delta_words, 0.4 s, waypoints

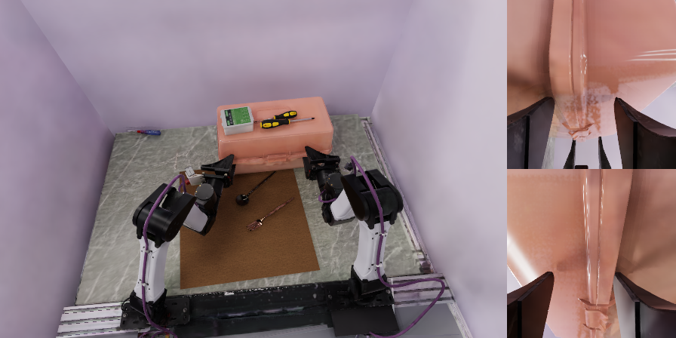R 182 815 594, -11 -1 99, -1 100 1, 56. L -99 821 567, 15 -4 99, -2 -100 -4, 56. Camera 946, -2 84 55, 100 2 0

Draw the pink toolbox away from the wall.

R down 15 tipnear 3 tipright 1 close 1 L left 7 down 8 near 32 tipnear 1 cw 6 tipleft 11 close 1
